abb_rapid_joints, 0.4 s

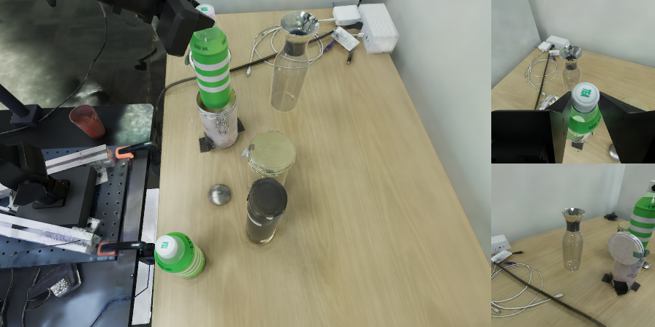R joints 23 81 84 -39 1 0, 379 163 348, 75 32 -57, 39 -92 1, 28. Camera 417 -244 616, 4 46 -89, 100 -7 1
MoveAbsJ [23.5,80.5,84.0,-38.6,0.5,-0.3], vmax, fine, tool0;
g_MoveTo 27.5;

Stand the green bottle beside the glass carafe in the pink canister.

MoveAbsJ [23.8,79.1,76.4,-32.4,1.2,0.3], vmax, fine, tool0;
g_MoveTo 0.0;
